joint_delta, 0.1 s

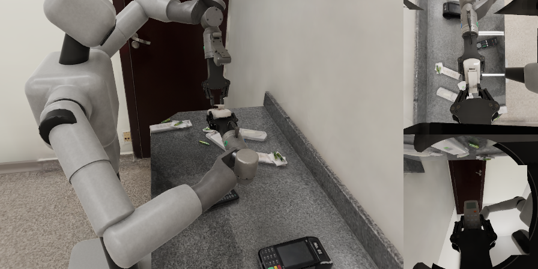R joints 41 52 -47 -92 -114 1 -62, 409 -49 206, -1 100 3, -100 -1 0, 49. L joints -125 26 108 -87 -71 50 -58, 409 -21 237, 0 -43 -90, -100 0 0, 24. Camera 190 -812 666, 17 81 -56, 98 -20 1

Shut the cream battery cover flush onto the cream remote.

R500500500500500500500481 L508504499491497492514495
